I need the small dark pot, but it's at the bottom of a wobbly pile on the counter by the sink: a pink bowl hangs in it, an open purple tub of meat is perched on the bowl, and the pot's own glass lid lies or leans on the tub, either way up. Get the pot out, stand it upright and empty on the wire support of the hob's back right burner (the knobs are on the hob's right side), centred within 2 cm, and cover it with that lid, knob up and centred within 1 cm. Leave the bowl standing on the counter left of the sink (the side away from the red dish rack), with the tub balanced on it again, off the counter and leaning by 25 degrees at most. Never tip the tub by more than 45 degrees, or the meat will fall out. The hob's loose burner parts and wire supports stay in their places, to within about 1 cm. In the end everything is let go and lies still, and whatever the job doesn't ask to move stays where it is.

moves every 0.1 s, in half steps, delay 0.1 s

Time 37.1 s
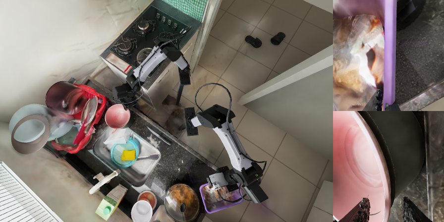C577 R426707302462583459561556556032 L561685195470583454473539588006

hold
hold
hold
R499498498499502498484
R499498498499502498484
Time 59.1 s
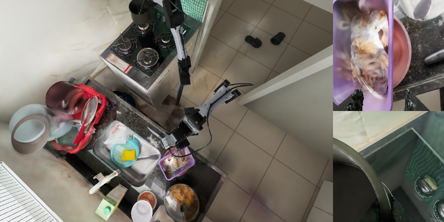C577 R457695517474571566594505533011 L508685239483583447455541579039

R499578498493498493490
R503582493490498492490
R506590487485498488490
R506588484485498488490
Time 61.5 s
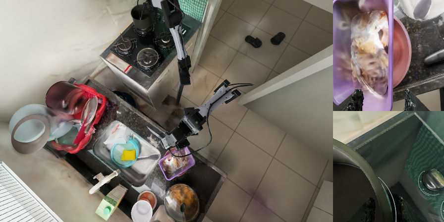C577 R457706517475573564595504532036 L508685239483583447455541579039

R502504499
R502510499
R502510499
R502510499
R502510499
R502486496
R503464493
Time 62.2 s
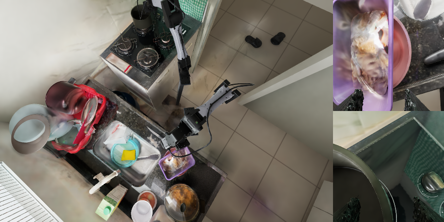C577 R457704517475573564595504532049 L508685239483583447455541579039

R502414492
R500366493507498503500
R501352464510492505510
R501356435513484506510
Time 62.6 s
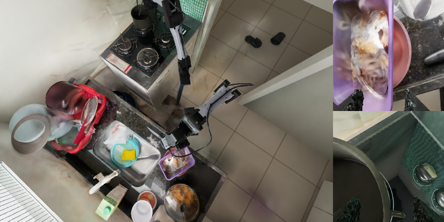C577 R459696514478576560595503532052 L508685239483583447455541579039

R502414387507472503506
R502480350499464498500
R498532333492458495500
R497548331491454494500
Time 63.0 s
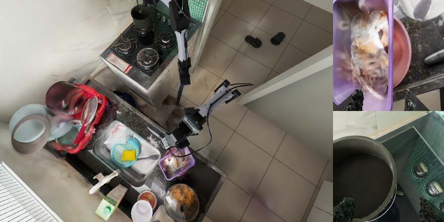C577 R461678497469571563591502542060 L508685239483583447455541579039

R498546333493454497500
R498540333496454498500
R500540332496454498500
R500546332495454496500
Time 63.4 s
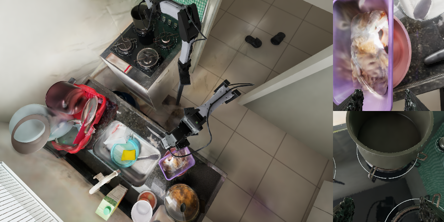C577 R463683469458573554580501561060 L508685239483583447455541579039

R502550335495456496500
R502554335495456496500
R505558336493458497500
R508564336492460495500
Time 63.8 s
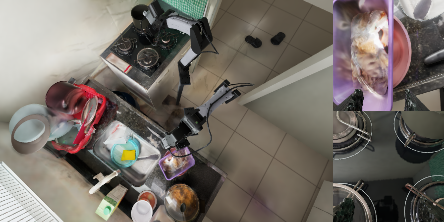C577 R464688441448573544564499577060 L508685239483583447455541579039

R509564354491464494500
R512562374493470493500
R511554405493480493500
R513550428493488493500
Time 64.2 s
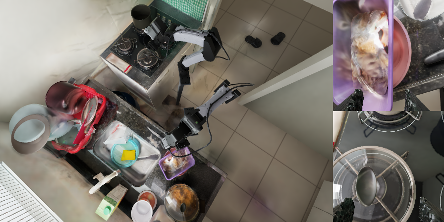C577 R464694417439573530545500590060 L508685239483583447455541579039

R511540462493498493500
R513534483495502492500
R511530495495504492500
R510530494495502492500
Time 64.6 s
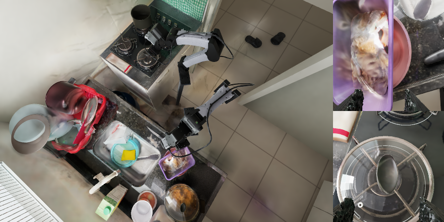C577 R464696411438573528541500591060 L508685239483583447455541579039

R510530494495502492500
R510528494495500492500
R507522496496500493500
R502514496
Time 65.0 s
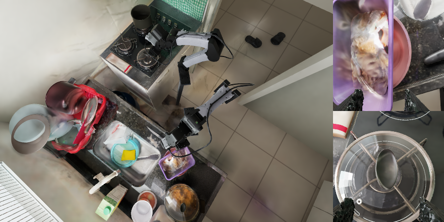C577 R465698411440575527542500591060 L508685239483583447455541579039

R501510497
R501508497
R500504500
hold
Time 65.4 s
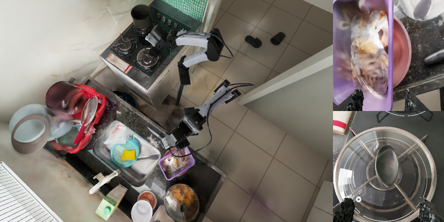C577 R465699410441576527542500591060 L508685239483583447455541579039

hold
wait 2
R487514506
R474530512
R461554520
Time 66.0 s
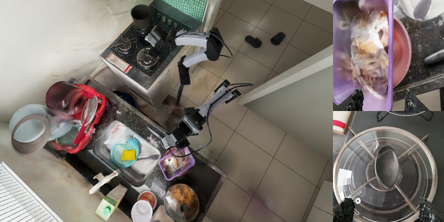C577 R464701411441576527542500591060 L508685239483583447455541579039

R453570523
R461564520
R471552514
R478530509
